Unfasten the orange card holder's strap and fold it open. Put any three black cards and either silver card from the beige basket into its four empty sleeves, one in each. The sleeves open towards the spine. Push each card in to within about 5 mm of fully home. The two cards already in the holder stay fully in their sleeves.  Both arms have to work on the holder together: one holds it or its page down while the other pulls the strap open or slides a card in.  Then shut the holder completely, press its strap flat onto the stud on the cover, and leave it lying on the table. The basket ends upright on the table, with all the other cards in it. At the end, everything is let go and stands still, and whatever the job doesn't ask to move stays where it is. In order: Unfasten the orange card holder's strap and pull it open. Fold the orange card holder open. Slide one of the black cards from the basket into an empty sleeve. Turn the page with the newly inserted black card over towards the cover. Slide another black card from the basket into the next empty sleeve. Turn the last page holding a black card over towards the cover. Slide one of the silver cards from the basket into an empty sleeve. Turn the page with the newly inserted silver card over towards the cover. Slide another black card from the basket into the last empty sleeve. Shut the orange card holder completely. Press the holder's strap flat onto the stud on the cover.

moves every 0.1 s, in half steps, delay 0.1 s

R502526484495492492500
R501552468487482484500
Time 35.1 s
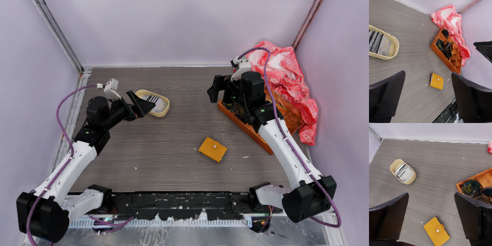C561 R528671381461537584592525531089 L460679370557524579567431473089

R502558466488482482500
R501564454485476477500
R503564450486472475500
R502548456490474478500
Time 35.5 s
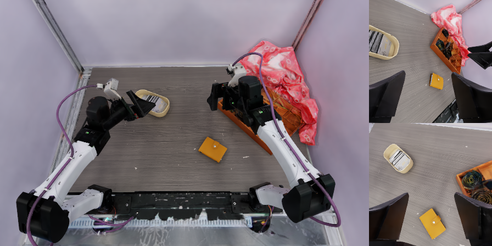C561 R528682376458549577591519537089 L460679370557524579567431473089

R503556450488472477500
R502560448486470475500
R503552453489474479500
R502558448488472477500
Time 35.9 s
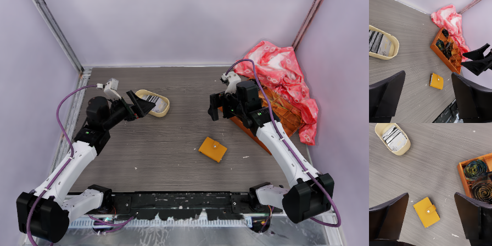C561 R529692370456560567588513546089 L460679370557524579567431473089

R504562447488470477500
R500552452490472480500
R497558447488470477500
R496562446486468475500
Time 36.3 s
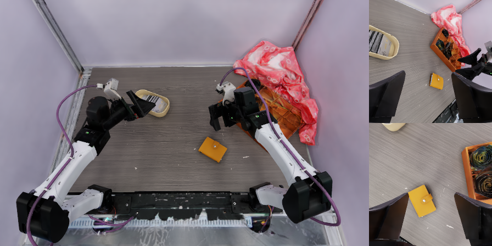C561 R531700364457569558584508553089 L460679370557524579567431473089

R496554453487470480500
R501566450485470477500
R502572448482470476500
R498566453484472479500
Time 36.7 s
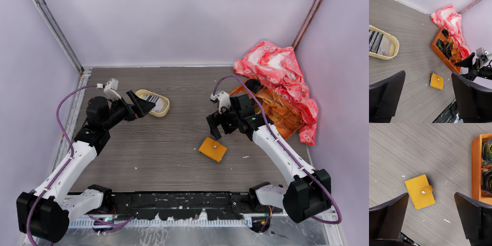C561 R531709357457576548577503563089 L460679370557524579567431473089

R502570451482472476500
R503564457485474477500
R503562457486474478500
R507548467488480482500
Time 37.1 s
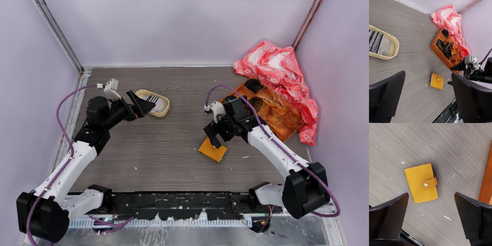C561 R531718351460584537570502572089 L460679370557524579567431473089

R508540471490484485500
R505532475491486487500
R504534473491486487500
R505534475491486487500
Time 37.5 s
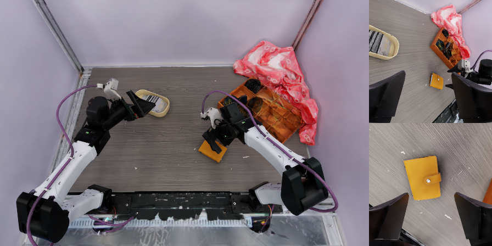C561 R531723348463587531565501576089 L460679370557524579567431473089

R506530477492488488500
R506526480492488488500
R506524480493490490500
R506524480493490490500
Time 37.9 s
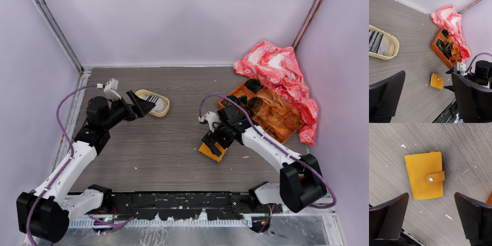C561 R532726347465589528562501578089 L460679370557524579567431473089

R506522480493490490500
R504516483495492492500
R503512486496494493500
R504508488497494495500
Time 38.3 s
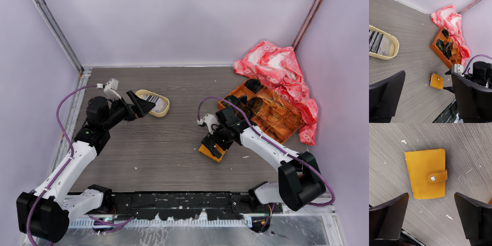C561 R532728345466591526561500579089 L460679370557524579567431473089

R505508490497496495500
R504508488497496495500
R504508488495496496500
R503506491495496496500
R503504493
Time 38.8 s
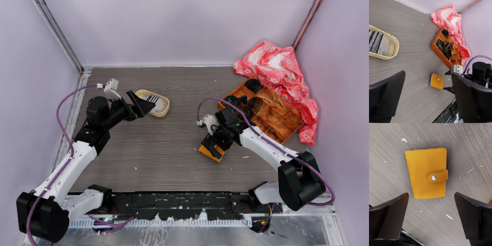C561 R532728345467591525560500580089 L460679370557524579567431473089

R501502494
hold
hold
hold
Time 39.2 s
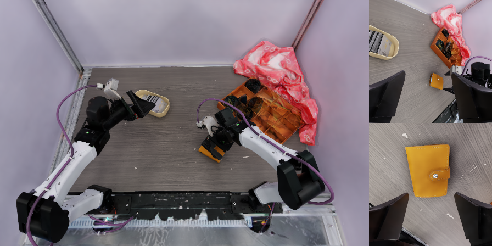C561 R533729344468592523559501581089 L460679370557524579567431473089

R498498504
R498498504
R498496504
R498498504
R498498504
R498498504
R492510503503496501500
R487522501503494501500
R487524501501494502500
R493532500
R497530499
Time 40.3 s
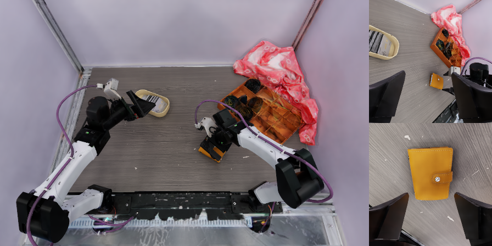C561 R531731344468592522557501582089 L460679370557524579567431473089

R498528501
R498522501
R497520502
R497522502
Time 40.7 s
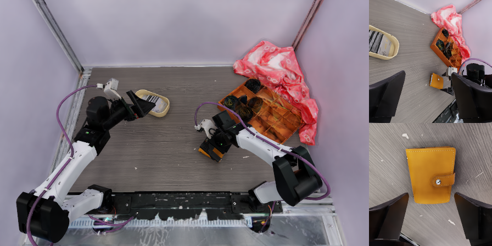C561 R531734344468592522557500582089 L460679370557524579567431473089

R497524499
R499526498
R499520498
R497514499
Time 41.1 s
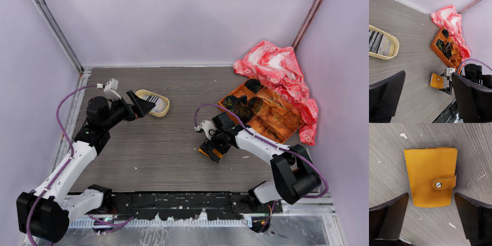C561 R531736344468592522557501582089 L460679370557524579567431473089

R498508501
R499508498
R501508497
R501508497
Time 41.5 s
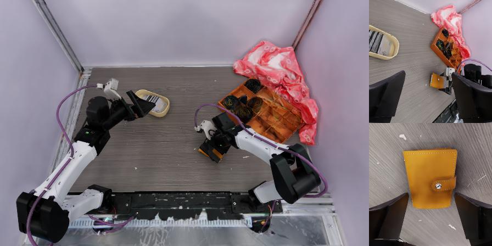C561 R531737344467592522557500582089 L460679370557524579567431473089

R501506497
R499504498
hold
hold
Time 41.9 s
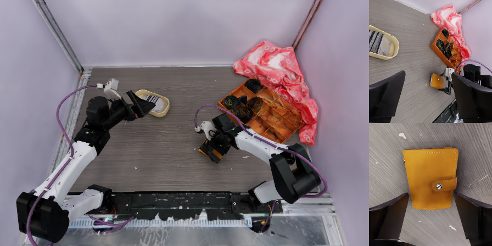C561 R531737344467592522557500582089 L460679370557524579567431473089

hold
hold
hold
hold
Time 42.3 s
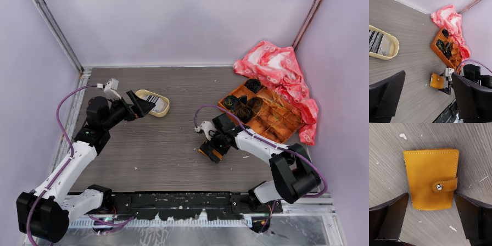C561 R531738344467592522557501582089 L460679370557524579567431473089

R500500500500500500494
R500500500500500500494
R500500500500500500487
R502500499500500500487
R502500499500500500488
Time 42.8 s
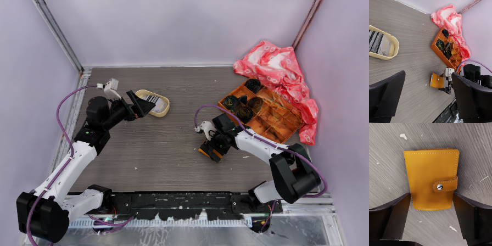C561 R531738344467592522557501582077 L460679370557524579567431473089

R502500499500500500492
R500500500500500500494
R500500500500500500494
R500500500500500500504
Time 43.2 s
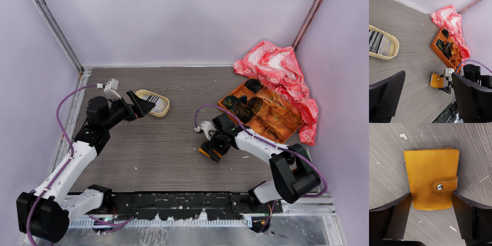C561 R531738344467592522557501582077 L460679370557524579567431473089

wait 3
R500488500
R500476500
R493476507500516500500
R484476515500532500500
R478476524502548499500
R472476535503558498500
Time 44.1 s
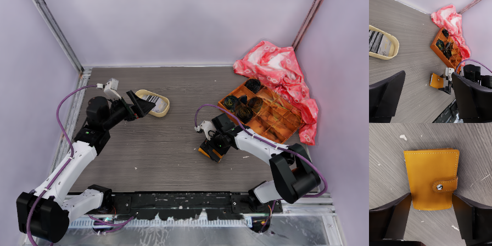C561 R530737343469592523563502578077 L460679370557524579567431473089

R471476543504564500500
R471476547507568500500
R471476550509570499500
R472476552509570499500
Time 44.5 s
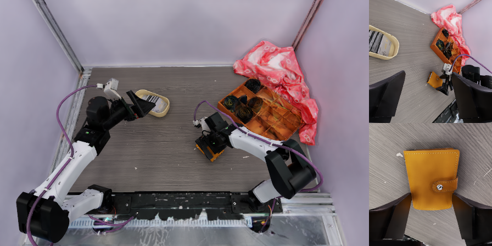C561 R526737345477593528580502559077 L460679370557524579567431473089

R470476553512570500500
R472474552512570500500
R473474546512570500500
R473474546509570499500
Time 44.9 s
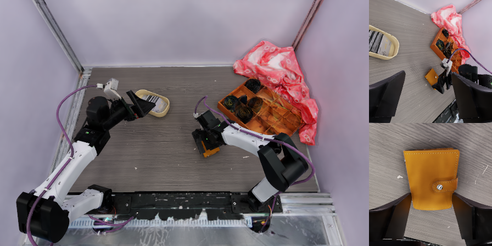C561 R521737349487593534594501535077 L460679370557524579567431473089

R476476544509572499500
R478476543508572497500
R480476539509570496500
R481476536509570496500
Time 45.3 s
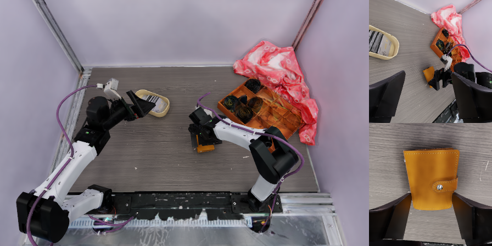C561 R516736353497593536600500506077 L460679370557524579567431473089

R481476536509570496500
R484478534510568493500
R491478530510552493500
R501486521510536493500
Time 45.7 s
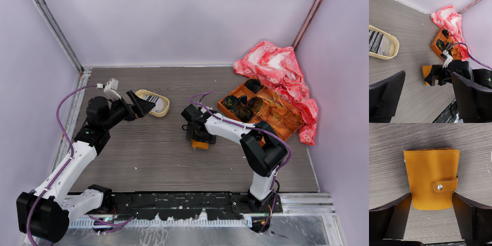C561 R512736357508593535598500479077 L460679370557524579567431473089

R509492513510522493500
R510496515510516493500
R508502516509510492500
R509504513509508492500
